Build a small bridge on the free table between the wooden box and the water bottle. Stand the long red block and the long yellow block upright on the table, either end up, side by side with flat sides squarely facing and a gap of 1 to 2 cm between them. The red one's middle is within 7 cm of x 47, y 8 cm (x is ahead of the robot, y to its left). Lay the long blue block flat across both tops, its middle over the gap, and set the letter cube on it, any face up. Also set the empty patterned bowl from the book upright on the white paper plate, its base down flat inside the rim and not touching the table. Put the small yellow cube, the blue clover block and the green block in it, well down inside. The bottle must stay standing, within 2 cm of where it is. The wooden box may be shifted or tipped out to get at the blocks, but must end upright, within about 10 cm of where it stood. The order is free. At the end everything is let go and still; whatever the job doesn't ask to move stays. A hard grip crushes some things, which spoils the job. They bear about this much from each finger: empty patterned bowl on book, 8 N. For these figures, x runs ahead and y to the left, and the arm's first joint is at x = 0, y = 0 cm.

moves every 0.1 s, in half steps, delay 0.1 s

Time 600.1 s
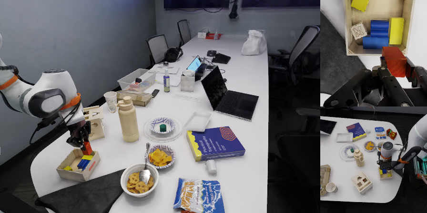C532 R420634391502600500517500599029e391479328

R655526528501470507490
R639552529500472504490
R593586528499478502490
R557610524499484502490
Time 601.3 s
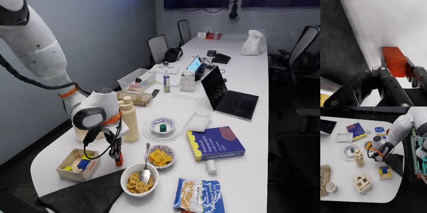C532 R446657393499600497500503600029e407496350

R505502513507500499490
R503504512507500499490
R503504508504500500527
R502504505503498499527
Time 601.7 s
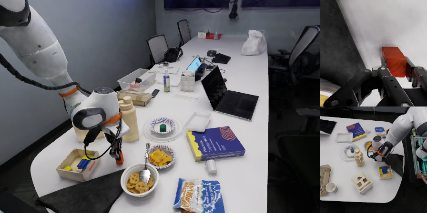C532 R446657395499600500500500600029e407497350

R503504503500498500527
R502502501500500500519
R500502500500500500509
hold
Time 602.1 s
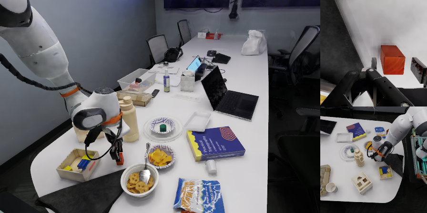C532 R446657395500600500500500600057e408497350

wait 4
R497486492
R496470485
R493438486
R490406484498496499500
